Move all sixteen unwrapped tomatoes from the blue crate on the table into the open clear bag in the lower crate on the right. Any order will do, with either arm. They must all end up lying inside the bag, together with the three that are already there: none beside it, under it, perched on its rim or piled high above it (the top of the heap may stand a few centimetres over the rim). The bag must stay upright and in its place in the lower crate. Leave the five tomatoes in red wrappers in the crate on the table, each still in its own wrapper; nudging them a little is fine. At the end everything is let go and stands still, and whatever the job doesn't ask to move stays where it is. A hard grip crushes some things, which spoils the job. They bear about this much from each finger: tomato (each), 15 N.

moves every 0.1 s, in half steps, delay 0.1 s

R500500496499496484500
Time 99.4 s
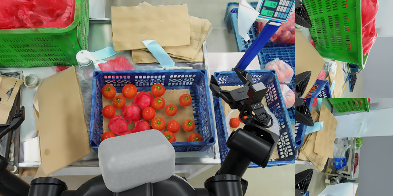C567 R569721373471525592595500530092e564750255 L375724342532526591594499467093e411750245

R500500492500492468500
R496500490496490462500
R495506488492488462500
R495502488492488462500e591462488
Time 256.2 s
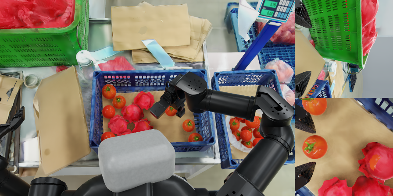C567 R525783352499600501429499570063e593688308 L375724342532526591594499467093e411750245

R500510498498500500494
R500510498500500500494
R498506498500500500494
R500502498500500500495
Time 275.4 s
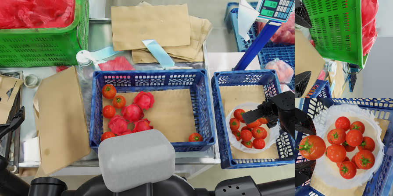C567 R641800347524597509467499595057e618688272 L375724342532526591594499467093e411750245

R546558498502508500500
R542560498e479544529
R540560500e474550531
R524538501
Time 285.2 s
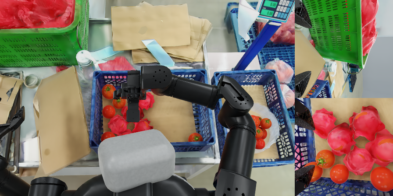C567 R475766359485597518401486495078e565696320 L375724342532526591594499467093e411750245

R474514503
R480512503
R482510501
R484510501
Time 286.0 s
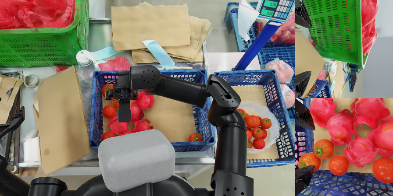C567 R467769360485597518401486493078e557697321 L375724342532526591594499467093e411750245

R494508498
R498504498
R500504498
R500504498
R500504498
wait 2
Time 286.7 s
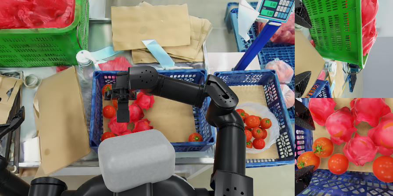C567 R467770360485597518401486493078e556698321 L375724342532526591594499467093e411750245

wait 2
R496512502
R496526502
R496536502
R496538502
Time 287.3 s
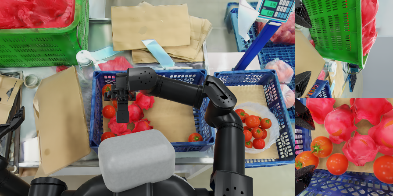C567 R466774361484597518401485493078e554699321 L375724342532526591594499467093e411750245

R496534504
R498530504
R500518502
R500516502500500500495
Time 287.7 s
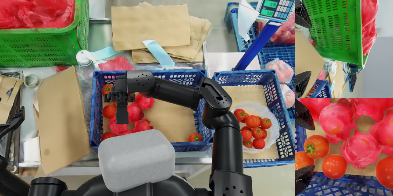C567 R465780361485597518401486493078e553701320 L375724342532526591594499467093e411750245

R498514504500500500495
R500514502500500500494
R498512502500500500494
R498514502500500500494
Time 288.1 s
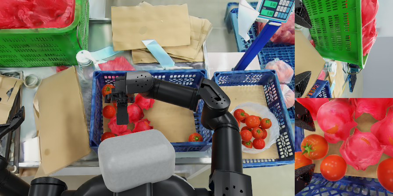C567 R465782362484597518401485493072e552702320 L375724342532526591594499467093e411750245

R498512502500500500494
R500510500500500500494
R500510502500500500494
R500506500500500500494
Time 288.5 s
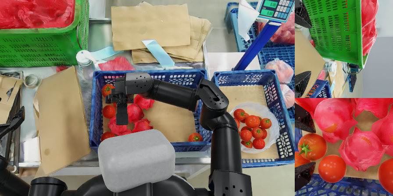C567 R464784362484597518401485493065e551702320 L375724342532526591594499467093e411750245

R502502500500500500494
R500500500500498500495
hold
hold
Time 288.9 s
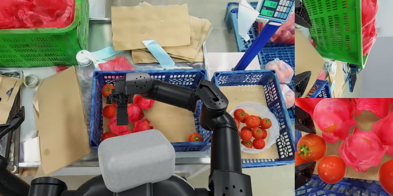C567 R464785362484597518401485493062e551703320 L375724342532526591594499467093e411750245

hold
R500500500498500500507
R504484500
R508466498
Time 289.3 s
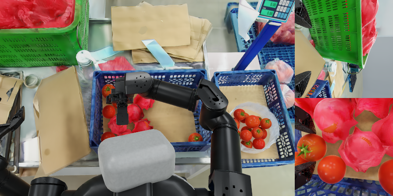C567 R465784362484597517401485493062e552702320 L375724342532526591594499467093e411750245

R510442500
R512426503
R534414504502504502500
R556406503500506502500
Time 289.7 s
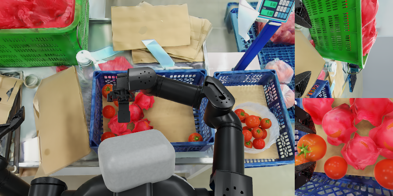C567 R469772361485597517401486494062e558698320 L375724342532526591594499467093e411750245

R574408502498510502500
R582412502498512502500
R582426500498510502500
R576434500498510502500
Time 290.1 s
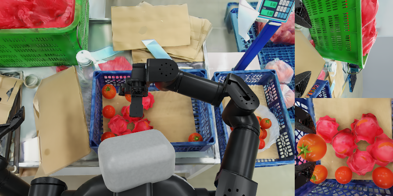C567 R485756360486598515401485502062e572692318 L375724342532526591594499467093e411750245

R568444499498510500500
R564452501500510500500
R562458501500510502500
R564460499498510502500
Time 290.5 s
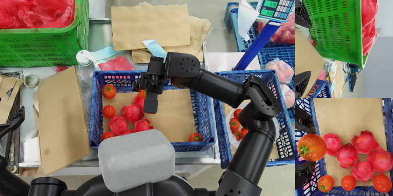C567 R499747360487598515401485509062e583688314 L375724342532526591594499467093e411750245

R564462499498510500500
R564466499498508500500
R566470499498510500500
R568470499498510500500e546472468
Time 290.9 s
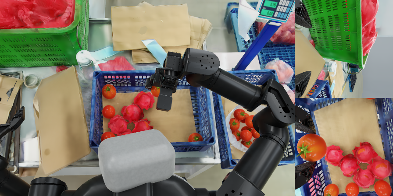C567 R513742359488598513402486516062e592685309 L375724342532526591594499467093e411750245

R568472497498510500500e546470466
R572476500500510500500
R572484498498512500500
R570486495498512500500
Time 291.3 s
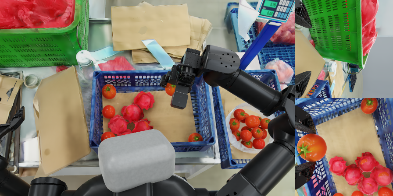C567 R527738358489599512404487524062e601681302 L375724342532526591594499467093e411750245

R570486495498510500500
R572490496498510500500
R572494498498512500500
R572498498498512500500
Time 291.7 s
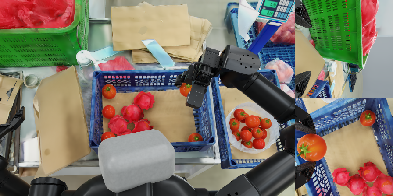C567 R541737357490599511406488531062e608680294 L375724342532526591594499467093e411750245

R572504496498512500500
R572508496496512500500
R572512494496512500500
R572516494498512500500
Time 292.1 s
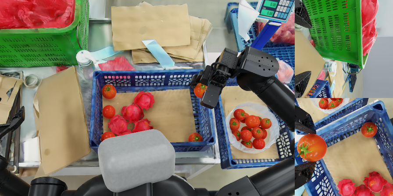C567 R555738356492599509408489538062e613679287 L375724342532526591594499467093e411750245

R570522493498512500500
R570526493496514500500
R568530493496514500500
R568532493496512498500
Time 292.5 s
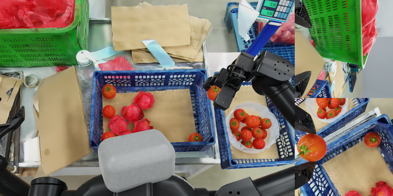C567 R569743355492599508412490546062e616680280 L375724342532526591594499467093e411750245

R565534491496512498500
R564536493498512500500
R562540493498512500500
R563542491496512498500
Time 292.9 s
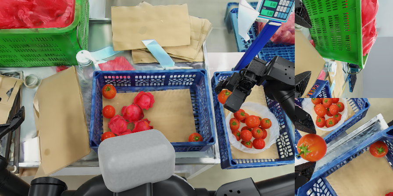C567 R581751353493600507416491553062e618680275 L375724342532526591594499467093e411750245

R559544491496510498500
R559546491498512498500
R557548491498512498500
R555550489496510498500
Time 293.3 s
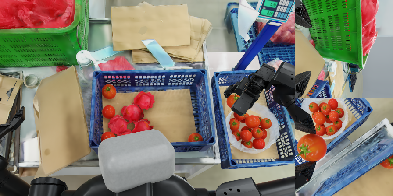C567 R592760352495600506420493560062e619681273 L375724342532526591594499467093e411750245

R553552491496510500500
R553554491496512500500
R551554490496510498500
R547556490498508498500
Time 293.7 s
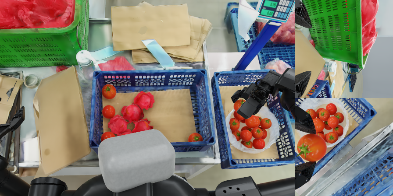C567 R603771350496600503424495565062e619683273 L375724342532526591594499467093e411750245

R544558492498510498500
R545558490496510498500
R540560492496508500500
R540560492498508500500
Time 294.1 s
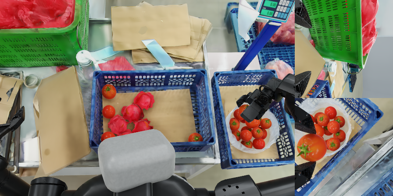C567 R611782349497600502428496570062e618686274 L375724342532526591594499467093e411750245

R539562490498508498500
R537564490498508498500
R534564492498508498500
R535564490496508498500
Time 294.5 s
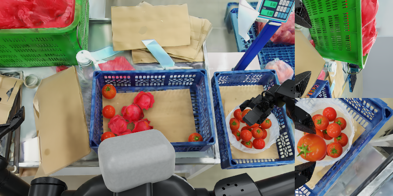C567 R618795348498600502433497574062e616690278 L375724342532526591594499467093e411750245

R530566491
R528566493
R518540493
R510534494
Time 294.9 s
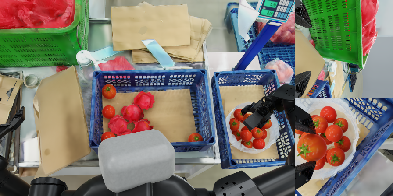C567 R623807346499600501434499575062e612695283 L375724342532526591594499467093e411750245

R504536500
R502540498e481532513
R502528498e486526509
R500522502
